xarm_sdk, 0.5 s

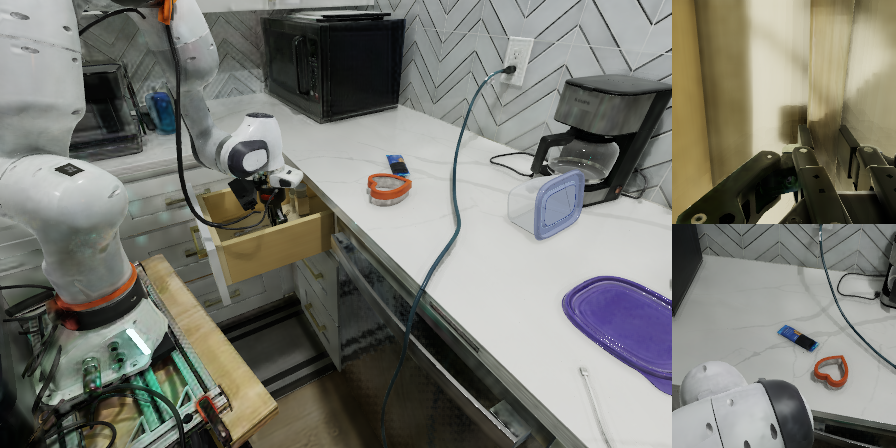R 432 119 -171, -1 -1 -100, 23 97 -1, 23. Camera 29 -605 418, 54 62 -57, 74 -67 -2
arm.set_servo_cartesian([432.3, 118.6, -170.5, -179.4, -0.3, 166.8])
arm.set_gripper_position(224)

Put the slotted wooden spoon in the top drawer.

arm.set_servo_cartesian([433.5, 120.0, -171.6, -180.0, 0.0, 166.1])
arm.set_gripper_position(0)
